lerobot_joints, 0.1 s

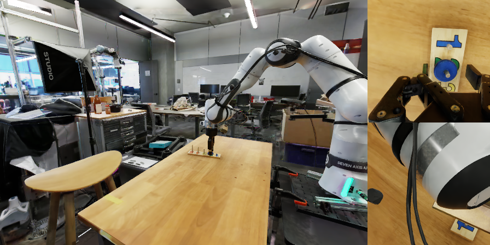R joints -10 36 -3 -111 3 147 -28, 597 -141 30, -2 0 -100, -23 97 0, 58. Camera 246 804 433, 50 -84 -20, -86 -51 0
{"j1.pos": -10.4, "j2.pos": 36.4, "j3.pos": -2.6, "j4.pos": -110.9, "j5.pos": 2.9, "j6.pos": 146.7, "j7.pos": -28.3, "grip.pos": 70}

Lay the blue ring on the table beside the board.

{"j1.pos": -10.7, "j2.pos": 37.0, "j3.pos": -2.3, "j4.pos": -110.6, "j5.pos": 3.4, "j6.pos": 147.9, "j7.pos": -27.8, "grip.pos": 70}
